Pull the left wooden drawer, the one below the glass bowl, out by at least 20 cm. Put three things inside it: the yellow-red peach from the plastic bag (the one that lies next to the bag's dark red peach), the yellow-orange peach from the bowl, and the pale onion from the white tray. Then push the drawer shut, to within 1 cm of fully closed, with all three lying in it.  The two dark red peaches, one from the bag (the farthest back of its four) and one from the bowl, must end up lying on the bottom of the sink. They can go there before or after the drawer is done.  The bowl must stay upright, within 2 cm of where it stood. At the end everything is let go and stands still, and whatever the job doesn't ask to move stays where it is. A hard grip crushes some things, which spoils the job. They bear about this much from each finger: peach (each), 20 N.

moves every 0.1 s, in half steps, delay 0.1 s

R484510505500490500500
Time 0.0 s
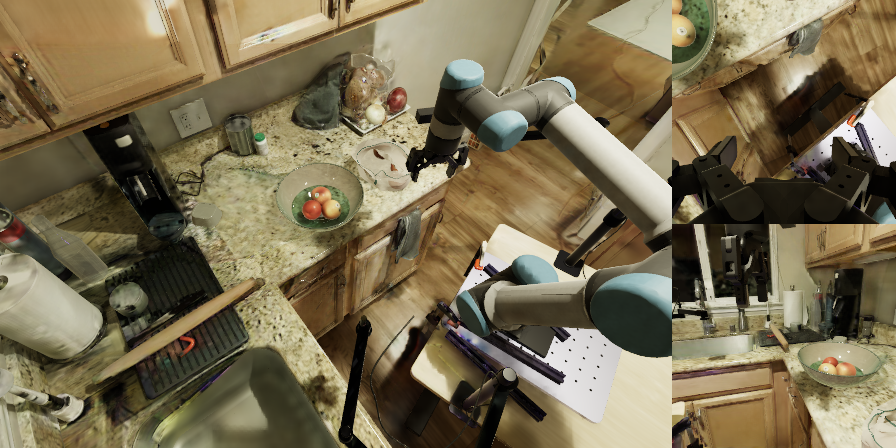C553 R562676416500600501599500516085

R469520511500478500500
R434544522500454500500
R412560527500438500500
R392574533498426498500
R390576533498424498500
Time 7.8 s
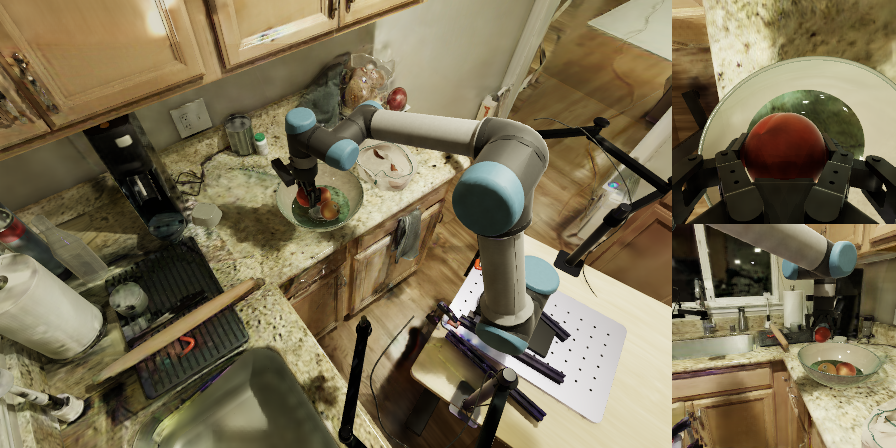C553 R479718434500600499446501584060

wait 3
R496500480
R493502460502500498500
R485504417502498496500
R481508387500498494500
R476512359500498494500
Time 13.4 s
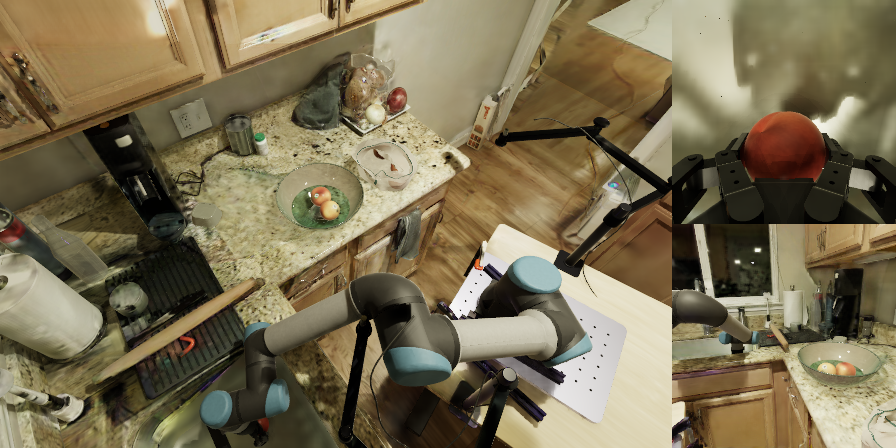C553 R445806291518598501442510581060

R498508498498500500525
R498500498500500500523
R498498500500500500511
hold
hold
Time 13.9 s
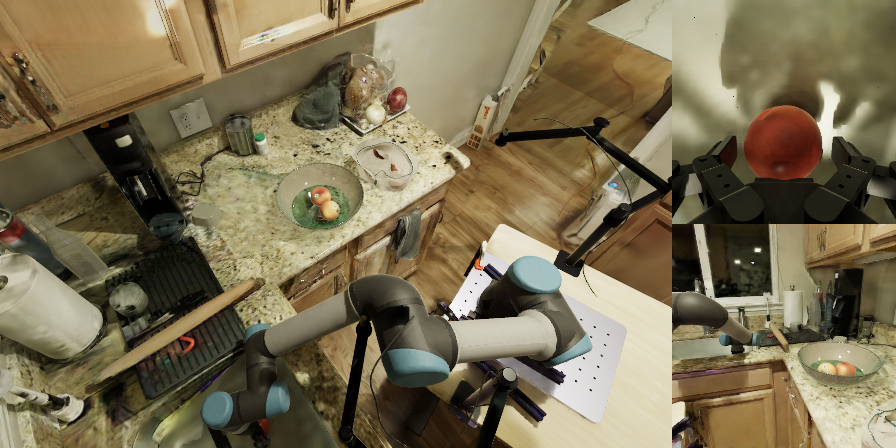C553 R446807290518598500442511580085

hold
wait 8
R498478500
R498456500
R497414506
R495386510
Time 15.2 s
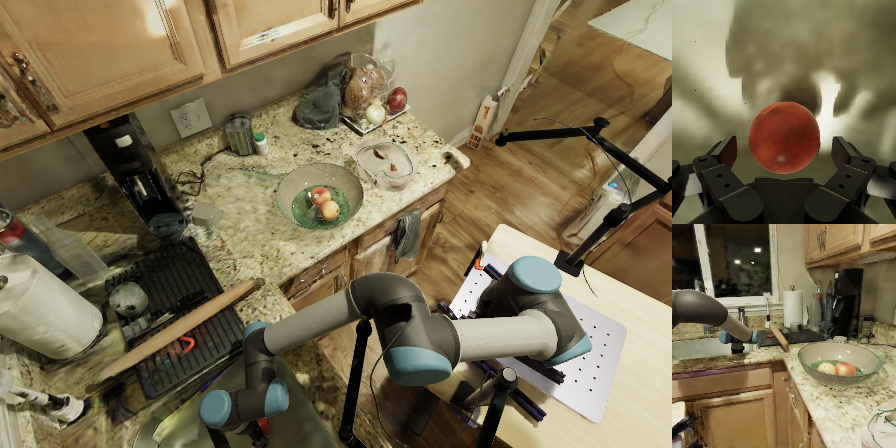C553 R445800291518598500442510580085

R488362521
R484358529
R481354536
R479352536
R481354540
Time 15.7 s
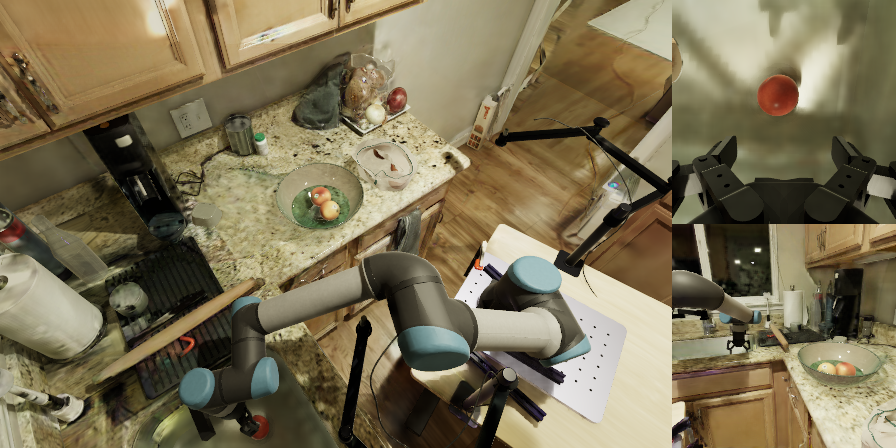C553 R441768297518598500442511581085

R484356544
R500376568500504502500
R511392589502510502500
R534426618502516502500
R545444627502520502500
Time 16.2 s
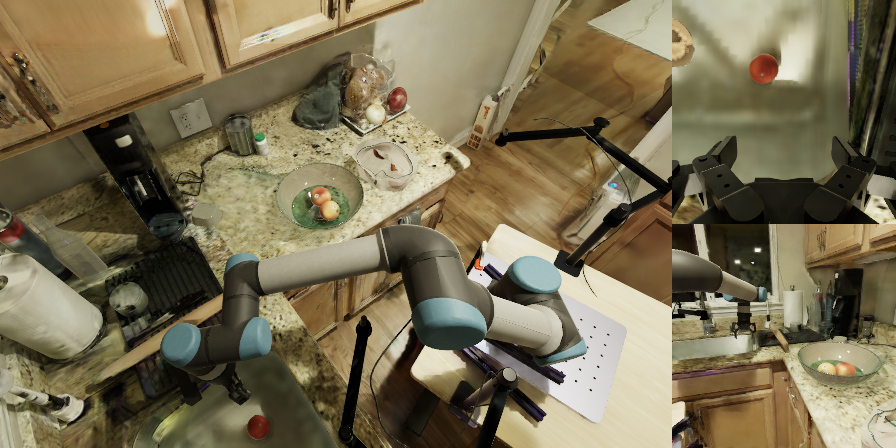C553 R442741313517598500446509583085

R555464636502522504492
R553462636502522504492
R553464636502520504493
R553464636500520502500
R553466636500520502500
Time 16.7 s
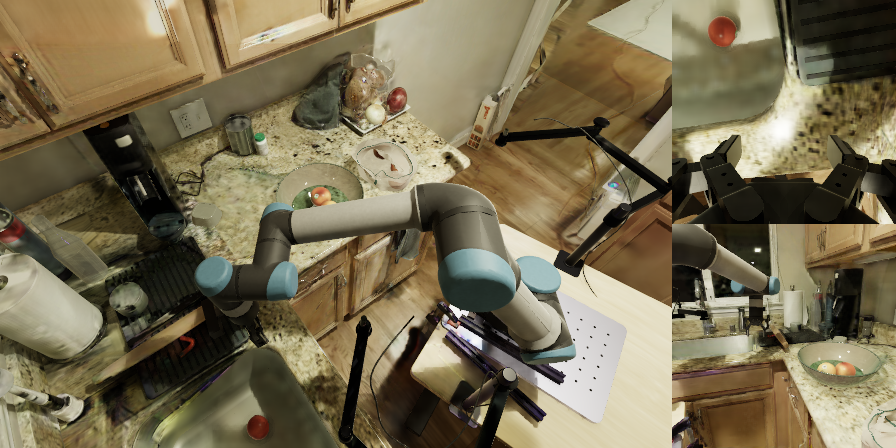C553 R454733344515599499460507591077

R553466636502522502500
R557470634502522504500
R557470636502522504500
R561474635500520504500
R561476635502520502500
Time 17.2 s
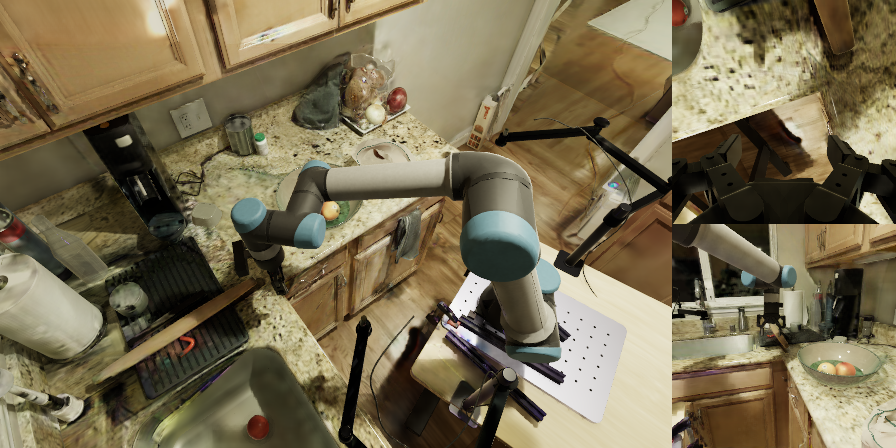C553 R466725375512599498476505597077

R565482633502520502500
R565484633502522502500
R567486633500522502500
R567488633500520502500
R569492633502520502500
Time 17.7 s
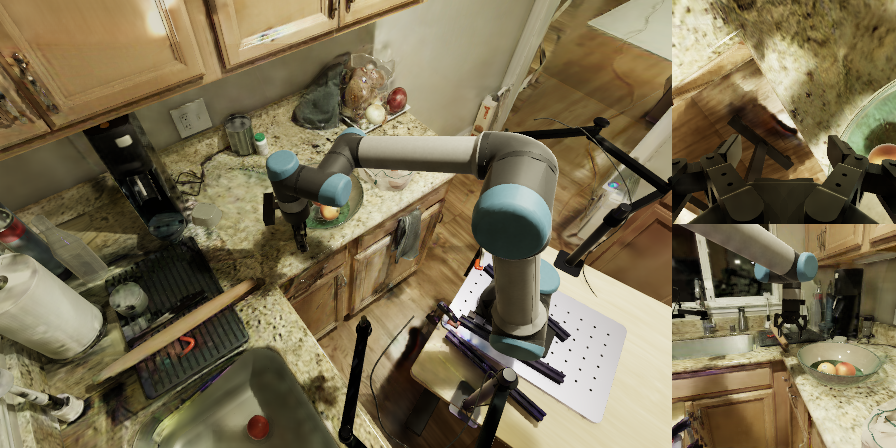C553 R481721406510599497493504600077

R571496631502520504500
R573498630502522504500
R575498630500520504500
R575498630502520502500
R575500630502520502500
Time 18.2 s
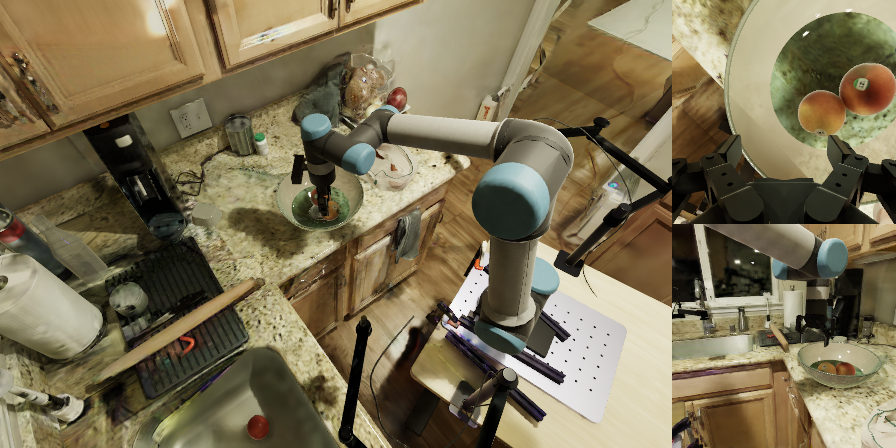C553 R497719436507600497509502600077

R573500630502522502500
R573500630500522502500
R573500630500520502500
R573500630500520504500
R573502630500520504500
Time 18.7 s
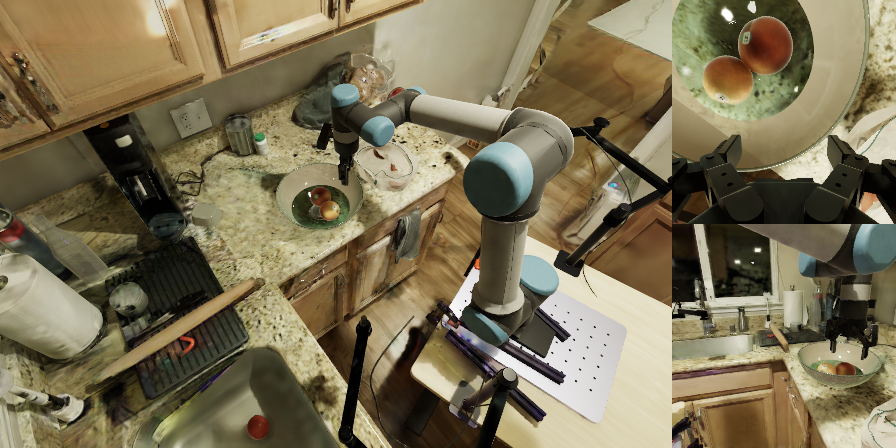C553 R514718465505600498525501597077

R571500631500520504500
R571504633502520502500
R571504633502522502500
R569516629500522502500
R567526625500520502500
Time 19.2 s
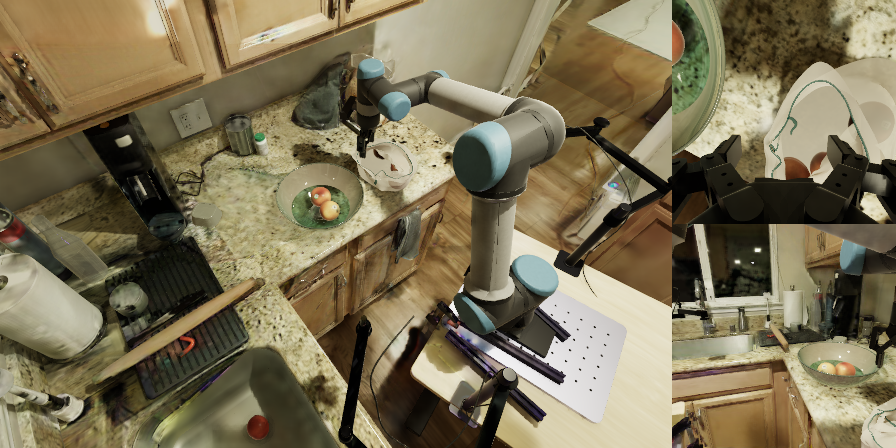C553 R530718495503600499541500591077

R561544611500518502500
R554554600500518502500
R545564585500516504500
R538566575500516504500
R528554552500512502500
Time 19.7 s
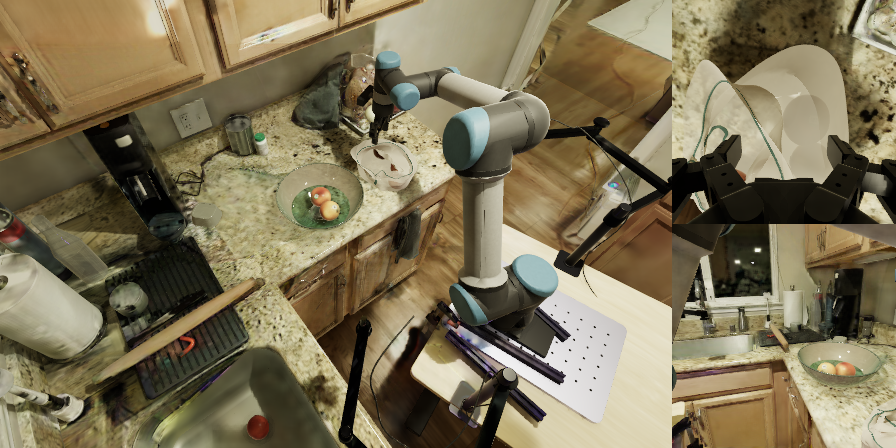C553 R542728517500600500553500585077

R519540537500508500500
R507522515
R503514508
R500508500
R498508500
